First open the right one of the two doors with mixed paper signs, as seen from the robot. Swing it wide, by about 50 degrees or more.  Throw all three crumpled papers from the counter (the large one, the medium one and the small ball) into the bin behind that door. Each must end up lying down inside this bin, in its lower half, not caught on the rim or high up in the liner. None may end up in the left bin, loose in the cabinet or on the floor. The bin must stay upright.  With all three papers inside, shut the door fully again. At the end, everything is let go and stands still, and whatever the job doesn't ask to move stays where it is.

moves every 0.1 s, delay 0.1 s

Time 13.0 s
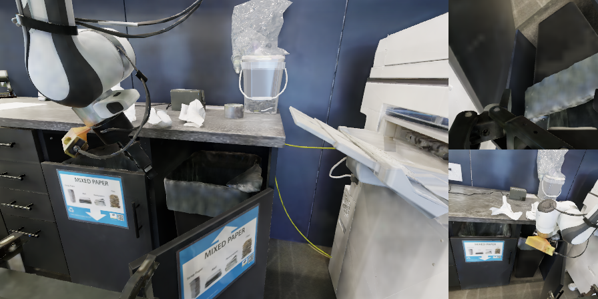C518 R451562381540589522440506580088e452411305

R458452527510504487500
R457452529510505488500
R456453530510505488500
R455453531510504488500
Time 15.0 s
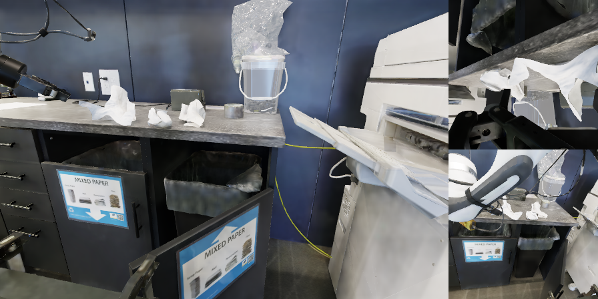C518 R383519419574552543449502586088e411430318

R477503533505503495500
R482501528504503495500
R486498524504503495500
R490496521504503496500
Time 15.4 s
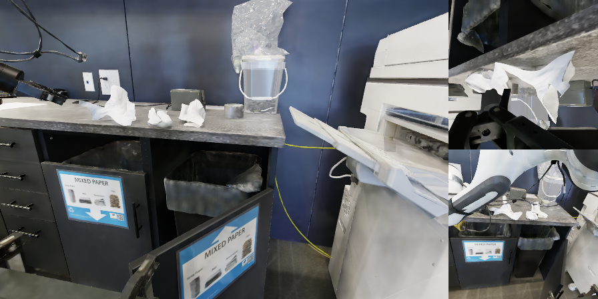C518 R374522427576548544449502586088e403443322

R493495518504503496500
R495494516503503497500
R496494514503503497500
R497494513503503497500
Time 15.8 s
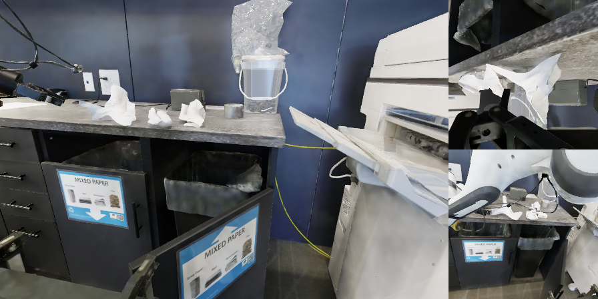C518 R370524431577546544450501587088e398451323

R497494513504502496500
R499494511504502496500
R501493509503502496500
R504492507503502497500
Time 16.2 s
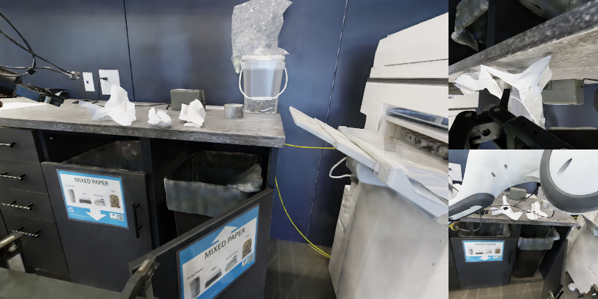C518 R368524433578545544450501587088e395456323

R505491506503502497500
R506490505503502497500
R507490504503502497500
R505493503502502498500
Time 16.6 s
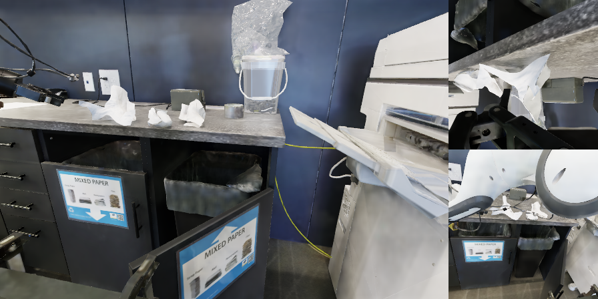C518 R368524434578544544451501587088e394458323

R503496502
hold
hold
hold
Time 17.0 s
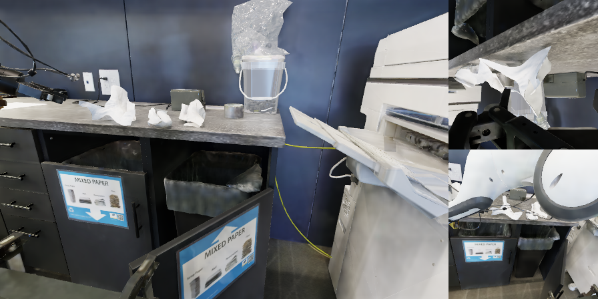C518 R369522435580542544452500588088e394459323

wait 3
R507504503
R513507506
R524513511
R532517516
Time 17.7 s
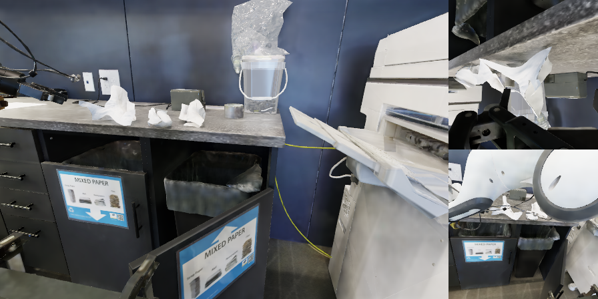C518 R370523435580542543453500588088e394460323

R536521519
R534521519
R524517514501497502500
R517514511501497502500
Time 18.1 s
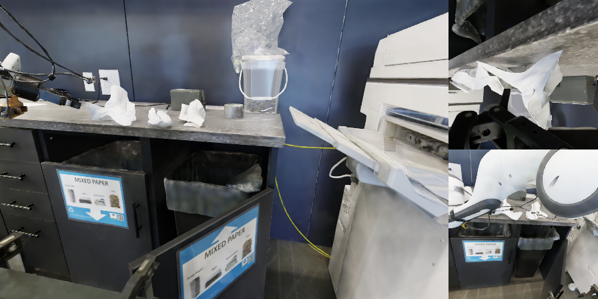C518 R381527440581541541454502589088e398460326

R513512508502497502500
R508508506502498502460
R505506504502498502460
R502504503502498503460
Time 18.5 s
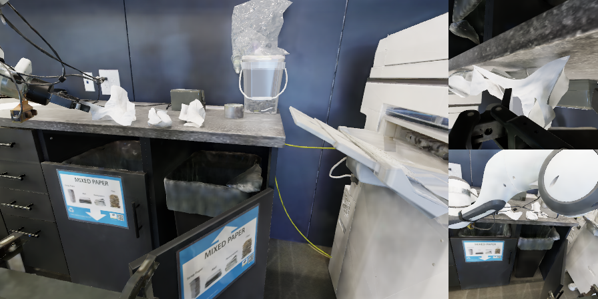C518 R385530442581541541454503589080e401460327

R500504503502498503460
R500504503502498503460
R501504502502498503460
R502503501502498502460
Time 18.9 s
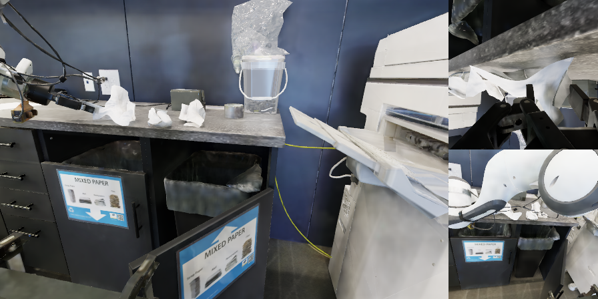C518 R384530443581542542453502588038e401460327

R503501500501499501467
R502499499501499500477
R500498498500499500481
R499498498500500500481
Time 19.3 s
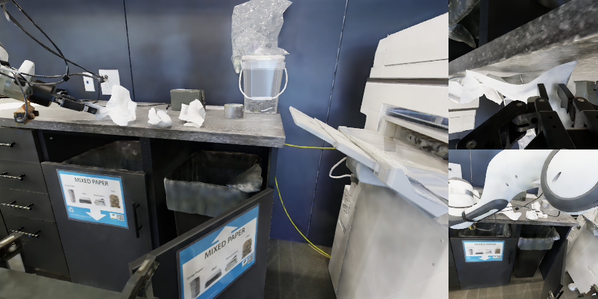C518 R385531443580542543452500588019e402459328

R499499499500500500481
hold
hold
hold
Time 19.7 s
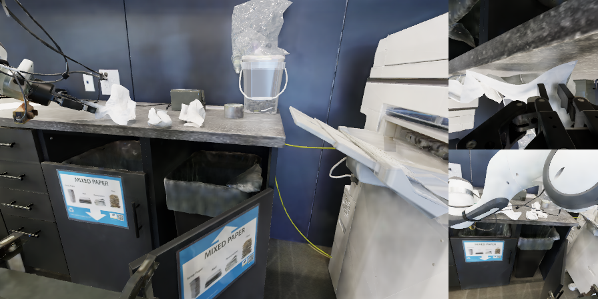C518 R385530443579542544452500588019e402458327

hold
R499494498
R499486496
R498480494
R498477492
R499483491
R500490491
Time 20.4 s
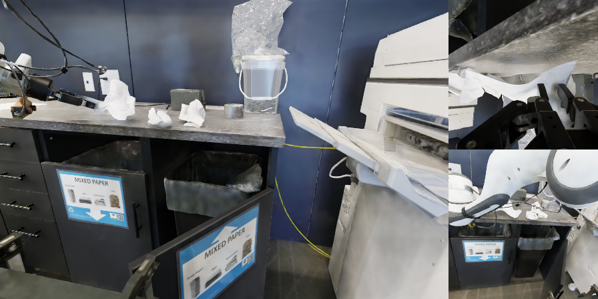C518 R384526443579542545451499587019e403455327

R501496492
R502500493
R502501494
R502500495
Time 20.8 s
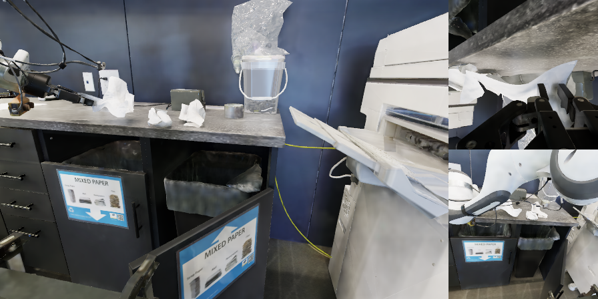C518 R384524442579542545451499587019e403453326

R501498496
R501497497
R500498498
hold
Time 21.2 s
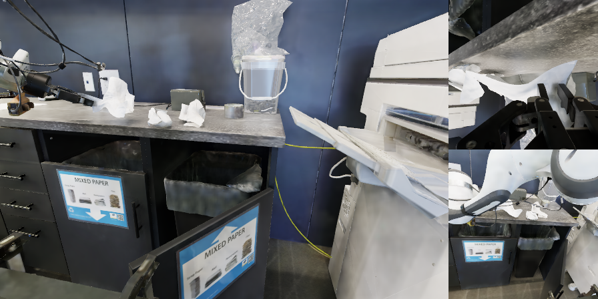C518 R385524441579542544452500588019e403452326

hold
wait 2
R499499488499499499490
R497498475499498499490
R495496462498497499490
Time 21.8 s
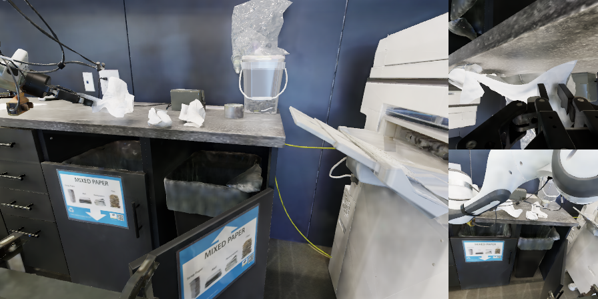C518 R384524439580542543452501588019e403451326

R495493453499496499490
R497491450499496499490
R499491448500496499490
R501492448500496500490
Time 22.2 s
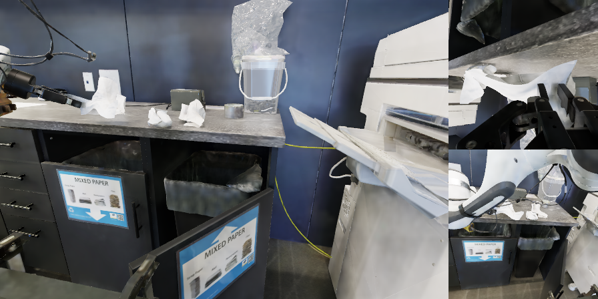C518 R381524427579543544449505586019e405442323

R502492449500495500490
R507497450500495500490
R511501452500494500490
R513505457500494500490
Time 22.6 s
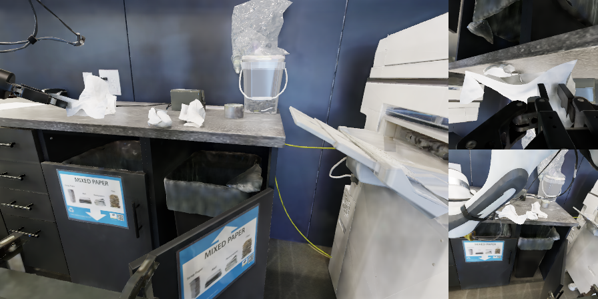C518 R381522412578543546446507584019e408431317

R521513467499494501490e512470480
R527520475499494502490e513475483
R530524482499494503490
R534527488499494503490
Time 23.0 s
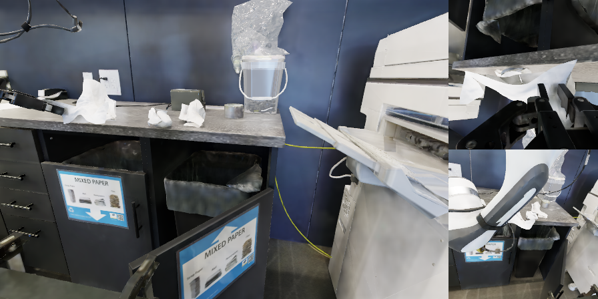C518 R388526400577541549443511581019e411423313

R534528494499494503490
R533527499500493503490
R531528501500493503490
R530528501500492503490
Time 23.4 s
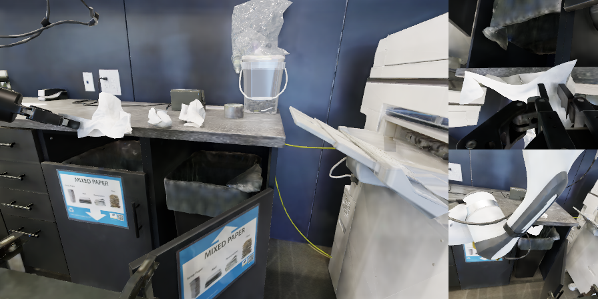C518 R399534396576543549441514579019e415420311

R529528501500492503490
R528528501500492503490
R528529501500493503490
R528529501500493503490
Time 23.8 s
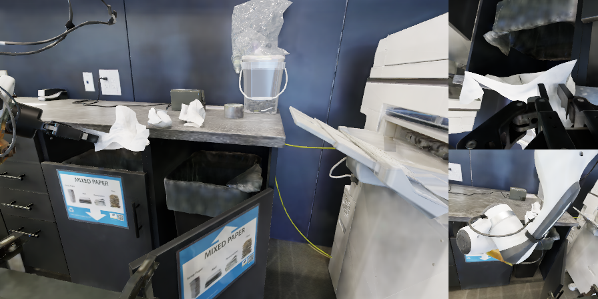C518 R411542393574543552437516576019e419419312

R528529501500493503490
R527530502500493503490
R527531502500493503490
R527533502499493503490
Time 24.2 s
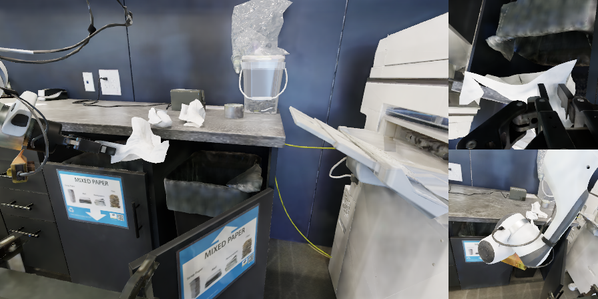C518 R424551391572543554434518573019e423420314

R527536502499493503490
R526538502499494503490
R527539503499494503490
R527539504498494503490
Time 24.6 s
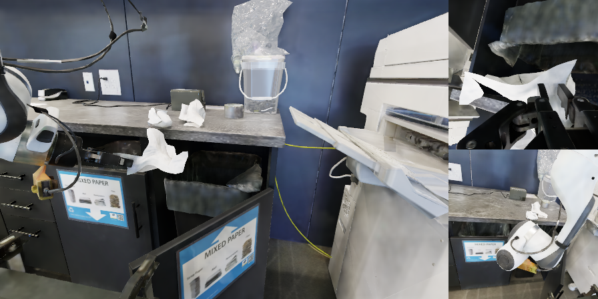C518 R436559388570543557431520570019e426421316

R527539505498494503490
R527537514499494503490
R527535522501494503490
R525533528501494502490
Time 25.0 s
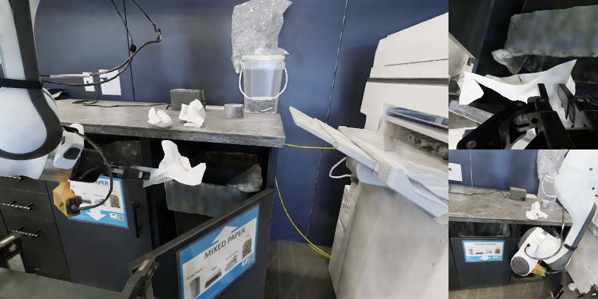C518 R446566387568544559429522567019e429424320

R520528539502495502490
R515524549503496502490e520530522
R511521555504496503490e522531522
R511519559505496502490
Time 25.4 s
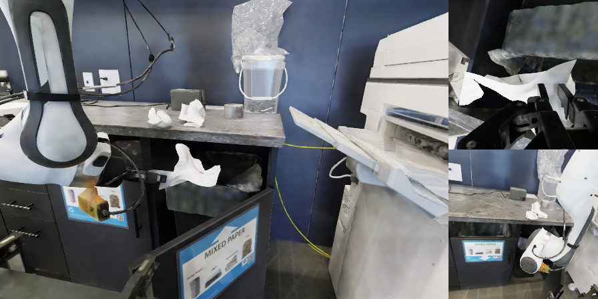C518 R456571394566542562426521564019e434430324

R511518560504496501490
R509517560504496500490
R508517561504496500490e518535519
R508517562503495500490e520536519
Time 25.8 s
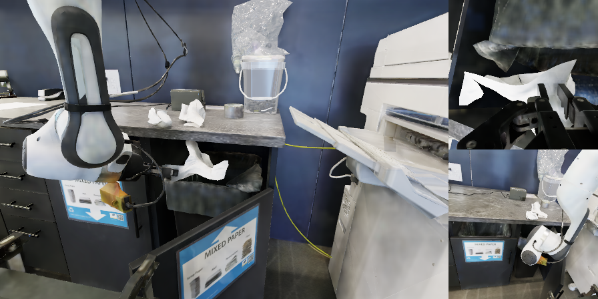C518 R461572408566538565426517565019e439435328

R510518561503495500490
R512518561503496500490
R511518561503496500490
R509518561503496500490
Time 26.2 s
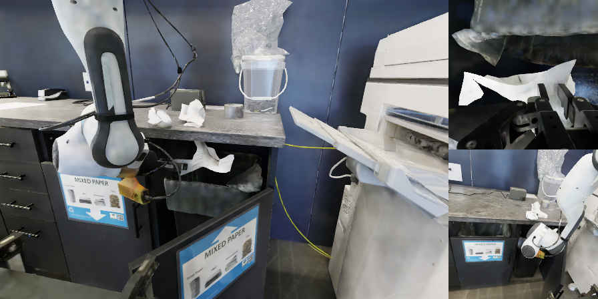C518 R466572422565534568425514564018e444441331

R508517560503495499490e517542515
R508517556503495499490e517542513
R507518549502495500490
R506518542501496500490
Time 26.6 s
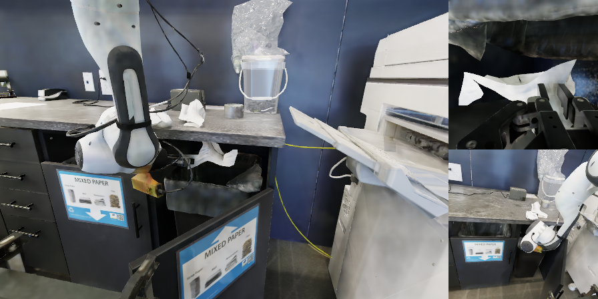C518 R470573435564530571424512564018e448449334

R503516536501496500490
R500514532500496500490
R498513529500496500490
R498513526500496500490e510525505
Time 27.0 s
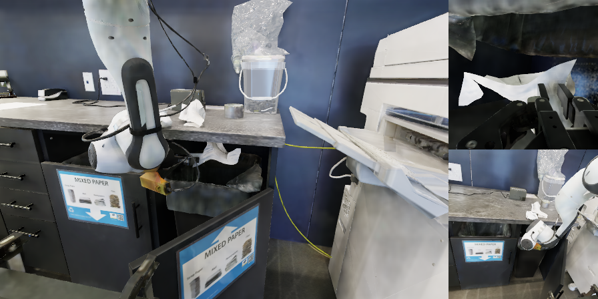C518 R473574442564529572424511564018e450454336

R498513524500496500490e511524504
R499513522500497500490
R501512521500497499490
R499511521500497499490
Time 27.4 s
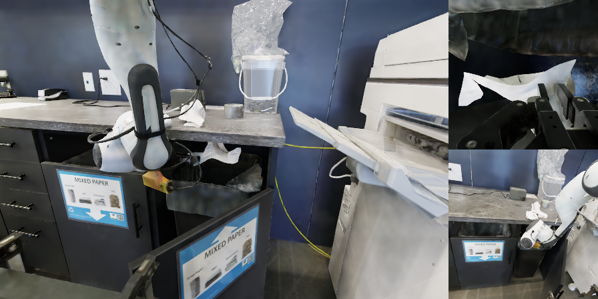C518 R474575445563528572423510563018e452457336

R497511518499497499540
R496511515499496499540
R496511513499496500540
R496510512499496500540
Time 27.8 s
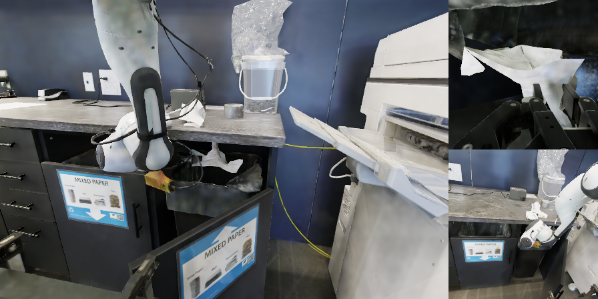C518 R474575447563527572423510563033e453458336

R496510511499497500540
R495510511499497500540
R496509510499497500530
R498507508499498500520
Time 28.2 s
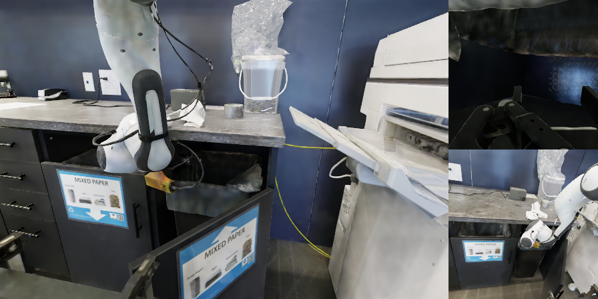C518 R474576449562528573422511562072e453460337

R499504505500499500511
R500501502
hold
R499498499
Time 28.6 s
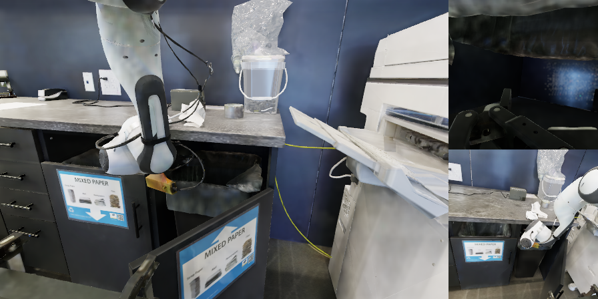C518 R473578450561528574421511561088e453462337

R500498499
R500498499
R500498499
R500498499
R500498499
R500498499
R500498499
R500498499
R500498499
R500498499
R500498499
R500498498
R500499498
R500500498
R500500498
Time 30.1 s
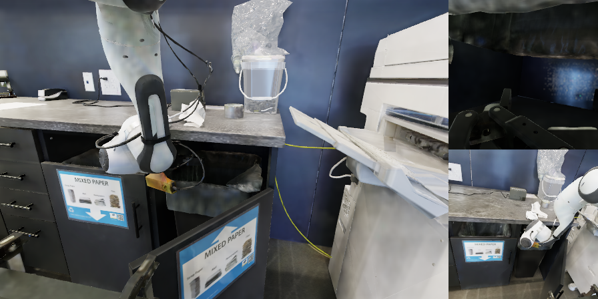C518 R473577451561528574421511561088e453462337

hold
hold
hold
hold
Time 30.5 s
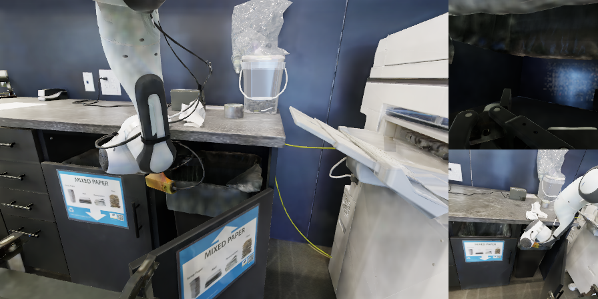C518 R473577450561528574421511561088e453462337

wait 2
R496499488499501500500
R491499476498501501500
R487497463497501502500
R485494455497502502500
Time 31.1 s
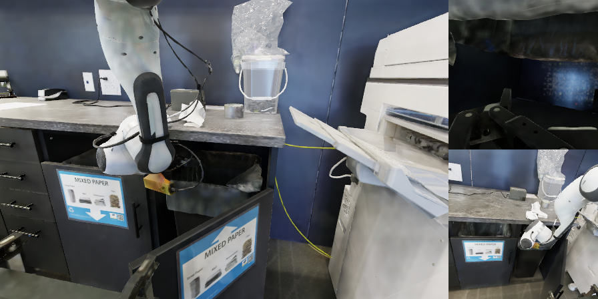C518 R472578447560530574421512560088e453459337

R485490452498503502500
R485488450498503502500e504467489
R485488449498503502500e505469489
R487488449498504502500
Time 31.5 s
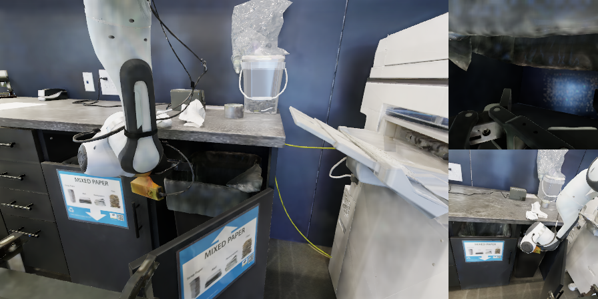C518 R466578435559535572420513559088e452452335

R488487449498505502500
R487486450499505502500
R485484452499505502500
R481473452500510504500e500469485
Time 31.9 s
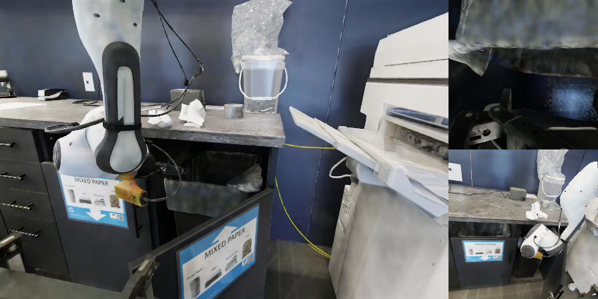C518 R461577420560540569421514560088e453444331

R477463452501516506500e500464481
R477452463503521508500
R478445473504523509500
R482442486506525509500
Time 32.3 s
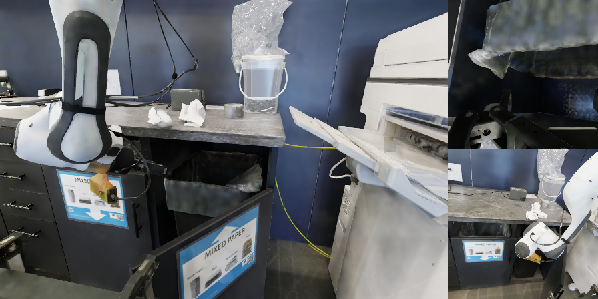C518 R454570408565545561428511569088e453436328

R485443494506526508500
R487445498506527508500
R486448501506527509500
R485451503506527509500
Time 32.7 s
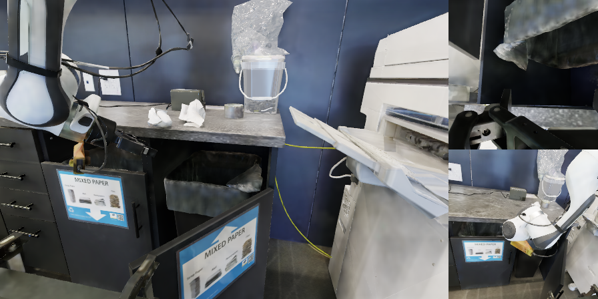C518 R447552404575550544449501586088e450425321

R485452504505527509500
R484453505505528510500
R483453505504528510500
R482455510504528510500
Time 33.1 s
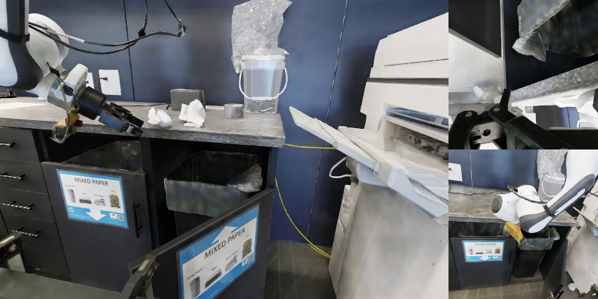C518 R442536403579555527472493596088e447420317

R482457513504528510500
R482464524503528510500e485515515
R482471532503527510500e482525523
R484485540502523509500
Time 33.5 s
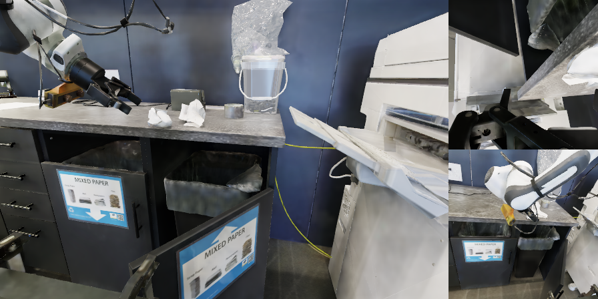C518 R437522407578562510498486599088e445420317

R487499541500518507500
R491511537498515506500
R494517531497513505500
R495517525497511504500
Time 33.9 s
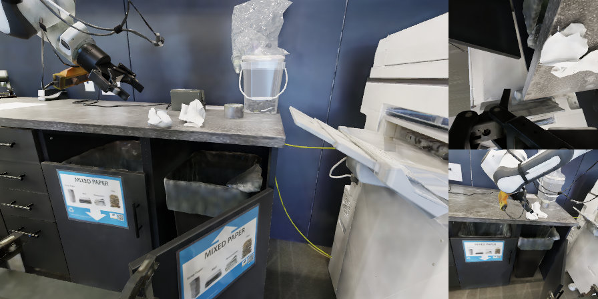C518 R435516417575566503512482598088e441425321

R495514521497509503500
R495511517497508503500
R495509514497507502500
R496508513497506502500e482524513
